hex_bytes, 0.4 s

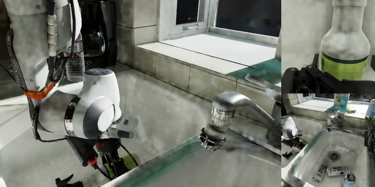R -86 547 581, 5 100 4, -52 -1 85, 88. Camera 320, 0 42 91, 100 0 0

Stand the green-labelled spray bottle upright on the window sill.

7FF7FF7FF7FF7FF7F77F9
